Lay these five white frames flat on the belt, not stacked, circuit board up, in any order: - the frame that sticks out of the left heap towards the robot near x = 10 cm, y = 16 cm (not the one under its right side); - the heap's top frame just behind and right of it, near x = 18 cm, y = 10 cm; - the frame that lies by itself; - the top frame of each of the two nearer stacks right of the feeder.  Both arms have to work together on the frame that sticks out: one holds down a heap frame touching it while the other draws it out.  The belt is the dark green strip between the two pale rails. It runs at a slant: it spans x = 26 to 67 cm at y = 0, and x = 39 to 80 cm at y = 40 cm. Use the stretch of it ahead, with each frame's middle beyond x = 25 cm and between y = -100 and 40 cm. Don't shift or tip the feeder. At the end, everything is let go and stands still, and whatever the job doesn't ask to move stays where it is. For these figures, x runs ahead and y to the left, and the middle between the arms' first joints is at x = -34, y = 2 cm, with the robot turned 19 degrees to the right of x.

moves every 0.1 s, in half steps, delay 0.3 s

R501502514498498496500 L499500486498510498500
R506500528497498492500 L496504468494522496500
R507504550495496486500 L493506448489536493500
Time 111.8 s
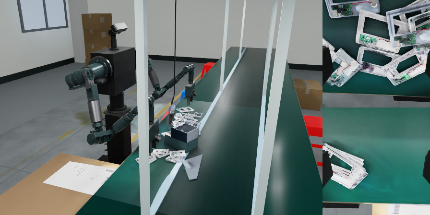C520 R486686589501600500469500405080e423669602 L558686788499600504466504406080e501669813

R509506570493492482500 L491506430485548489500
R510510590491490479500 L489506419483560487500
R511514600490490473500e432360230 L486508413483568485500
R502518588484490475500e493272214 L486508411483568485500e484510505
R488524587484494477500e555264308 L486508411481568485500e488508503
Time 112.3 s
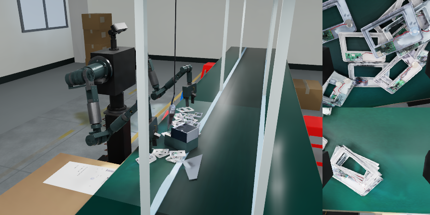C520 R489688602513599496472499404080e418669604 L557686776506600495439500420080e500670814

R482530597484492477500e588316404 L486508409481568485500
R488530597482490473500e601384477 L484508411483568485500
R497534578487490479500e577460519 L485516419483558487500
R504532556493492486500 L487526431487548491500
R502532532495498492500 L489536453492530495500
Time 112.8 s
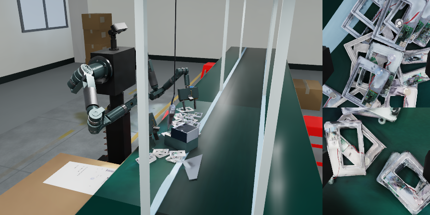C520 R492692628537592488478496403080e420638565 L555687752511595471403503474080e498672817

R499528518 L492542472496514498500
R500516506e510492501 L493530486498508500500
R500506500e512480495 L494514494
L494506494e491506491
R504496498 L496502494e493504490
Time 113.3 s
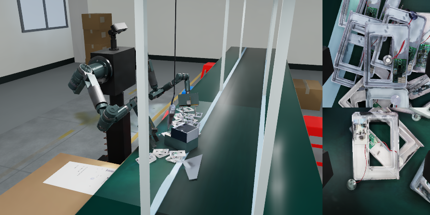C520 R492701640546587485482493402080e430636570 L553695739507592461401509504080e497672820

R502496500 L495500492
R502496500 L496500494
R502496498 L496500494
R502496498 L496502494
L498500496
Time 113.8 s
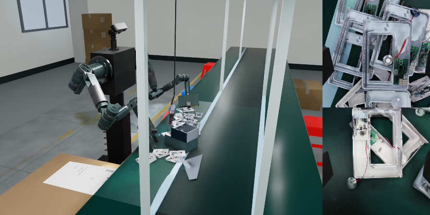C520 R492702640546587485482493402080e431635570 L553696739507592461401509505080e496673820

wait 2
R500514498 L496516496
R498530496500498500500 L491532493500504500500
R496536494 L489538493
R494540496 L492540497502504502500
R498532496e504496500 L494534498
R498526498e508492499 L498526500
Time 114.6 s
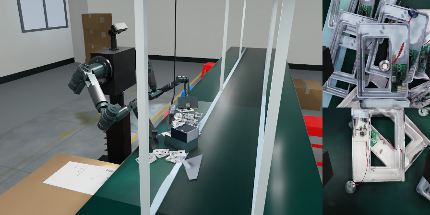C520 R493705639547587485483493402080e431635569 L552700738506592460401509507080e494673820

R498518498 L498516500
R500510500 L498510500
R500504500500498502460 L500506500500500500460
R500500500500498502460 L500502500500500500460
R500500500500500500460 L500500500500500500460
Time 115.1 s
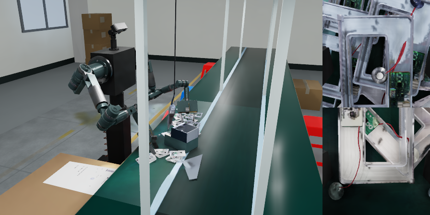C520 R492712638547587485483492402080e430636569 L551707737504592461401508509080e492674821

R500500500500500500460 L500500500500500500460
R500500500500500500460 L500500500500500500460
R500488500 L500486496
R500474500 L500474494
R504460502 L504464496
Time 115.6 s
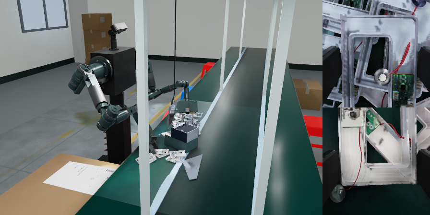C520 R492712639546588486483493402064e430635569 L551708737504592461401508509063e492674821

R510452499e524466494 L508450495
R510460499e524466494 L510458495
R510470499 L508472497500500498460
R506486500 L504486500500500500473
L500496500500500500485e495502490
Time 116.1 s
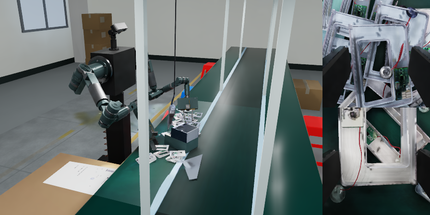C520 R493704638546588486483493402064e432631568 L551700736504592461401508509038e495673819

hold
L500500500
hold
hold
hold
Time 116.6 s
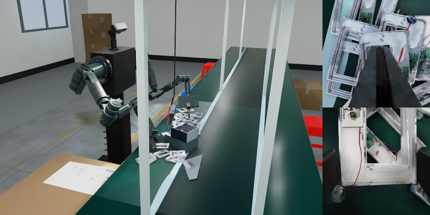C520 R493702639545588486483492402064e434629568 L552697736505592461401509509000e497672817

L500500500500500500540
L500500500500500500540
L500500500500500500540
L500500500500500500540
L500500500500500500526
L500500500500500500505
hold
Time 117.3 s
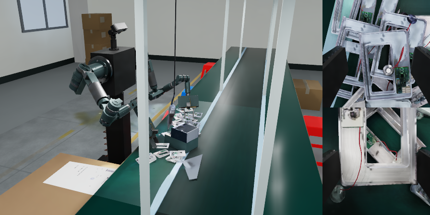C520 R493702639545588486483492402064e434629568 L552697736505592461401509509065e496673817

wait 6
L498514504500494500500
L495530508500488502500
L491540509502488504500
L492542507502488502500
L496534504500494502500
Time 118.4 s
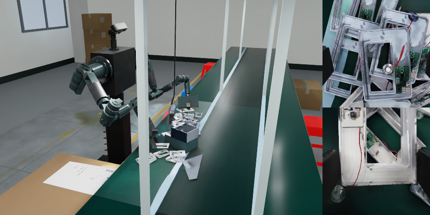C520 R493702639546588486483493402063e434629568 L552699737506592462401509506080e495673817

L496528502
L498518502
L498508500
L500504500500498500460
L500502500500498500460
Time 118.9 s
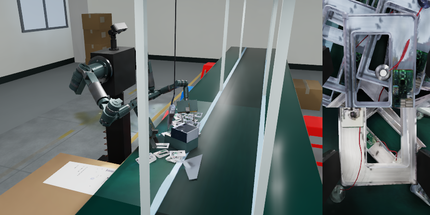C520 R493702639546588486483493402063e434629568 L551707738507592462400507499080e490676819

L500500500500500500460
L500500500500500500460
L500500500500500500460
L500488498
L502474494
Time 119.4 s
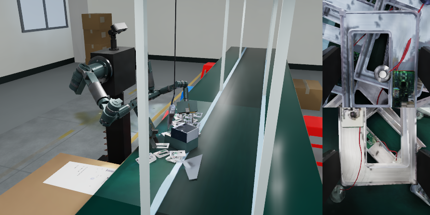C520 R493702639546588486483493402063e434629568 L551708738507592462400507499064e489676819

L506460494
L508450495
L508460497
L508472497e507496484
L504486498e501500486
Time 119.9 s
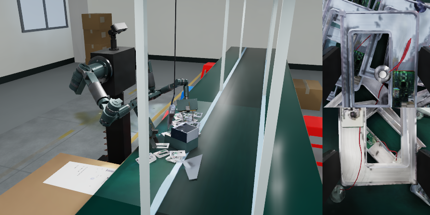C520 R493702639546588486483493402063e434629568 L551703738507593463400506499064e491675817

L500496498
hold
hold
hold
R511498487 L512500501500496500490
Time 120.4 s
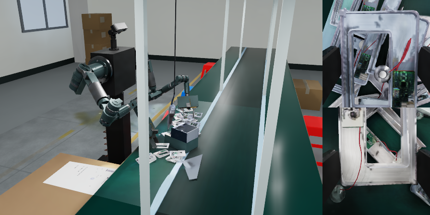C520 R493702639546588486483493402063e434629567 L552698737507593463400506499064e494674814

R522496474 L522500503500492500490
R541492449502502502490 L538500503500486502490
R557490430 L550500505500482502490
R570490415502504500490 L567500508500478502490
R574494409502506502490 L577500509500472504490
R582496408502506502490 L583500510502470504490
R587498416504504502490 L587500508500470502490
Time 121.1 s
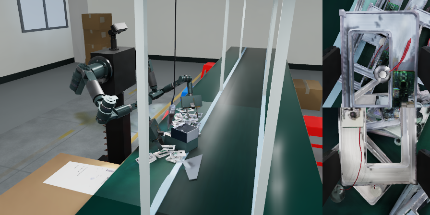C520 R503700627545589487484494402063e430624563 L561698738510593464401505487064e497672812

R598500433504504502490 L589500510500468502490
R607500449502504502490 L585500510500468504490
R612498472502504504490 L585502508500470504490
R616498494504504504490e570528561 L583504510500472504490
R617498514504504502490e575530577 L569514509500478502490
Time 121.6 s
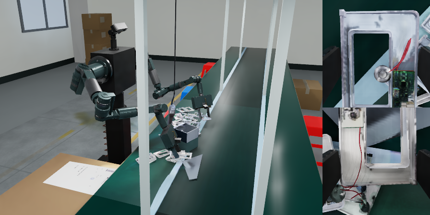C520 R527700605542590488480496402063e431620562 L584699741517593468409503458064e506666806

R614498532506504502490 L557522506502482502490
R599512536 L540532503502488502490
R585524536504500500490 L530536502500494500490
R558540528 L516538503
R537552520 L508534501
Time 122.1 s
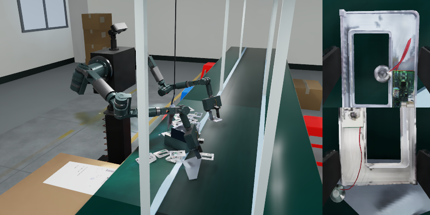C520 R558701606540591490477499403063e450624580 L603703744521594473420501439064e515658801

R519548513 L504528502
R504540504 L500522502
R502526506 L500516500
R500520502e501514516 L500510500
R500510500500502502517 L500504500500500500518
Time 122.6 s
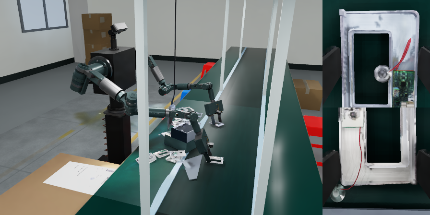C520 R571711611540591491477501403063e460626596 L607711744522594474422501438064e516657801

R498504500500502502517 L500502500500500500518
R500500502500500500510 L500502500500500500510
L500500500
hold
hold
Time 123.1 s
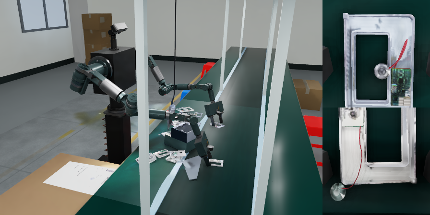C520 R571715611539592491476500403081e460628599 L608713744522594474422501438081e516657801

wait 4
R500484500 L500480500
R500470500 L500462500
R490450501500496504500 L483446491
R480434499501492508500 L467436484498502498500
R458426497501482514500 L438438470
R437424494501476522500 L413442460498504498500
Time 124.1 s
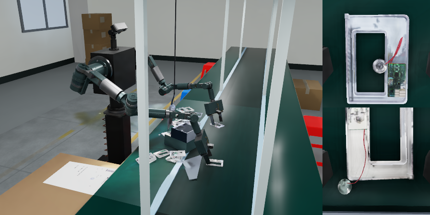C520 R570710612538592491477500403080e460627597 L606708744521594474422501438081e515657800

R424444477500476524500 L396464451498508498500
R415466464499476522500 L389484451498506500500e450538501
R403484458497476522500e463506450 L383496452498506500500e449538509
R399496463495476522500e461512457 L385502454498506498500
R396500477496476524500 L383502454498504498500
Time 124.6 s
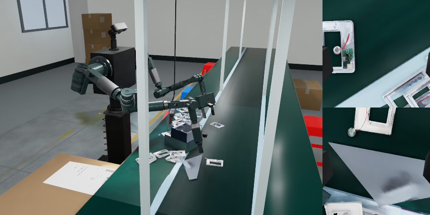C520 R554693610522597498496499400080e456620586 L586694734522593472420501440081e506664798

R395500487494474524500 L381502452498506500500
R394500499492474525500 L382504450496506500500e461522511
R392500509492474525500 L384504448496506500500e471518514
R397500523491474523500e481516489 L384504450500506500500
R398500531491474523500e486522497 L386502445498506498500
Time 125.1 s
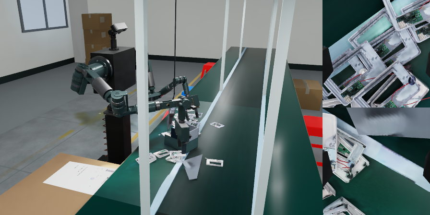C520 R526691603499600496521496402080e447620575 L554694721522593469417501444081e491673797

R402502541491476523500 L386502439498506500500e471508488
R405502544489476521500 L388502439498506500500e479504483
R422514537493480516500 L404508444498506498500
R442528530495486512500 L415520452500504500500
R465532518496492506500 L444532468
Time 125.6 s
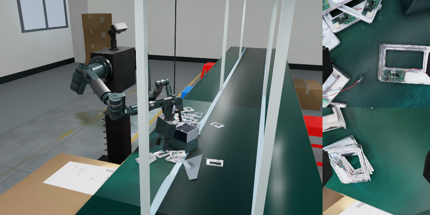C520 R497691611479597484544495410080e443623573 L524694706521592466415501448081e482677796

R483532509 L471542484
R492522503e492522507 L488530495
R498512500e496516506 L496516500
R500504502 L500506500
hold
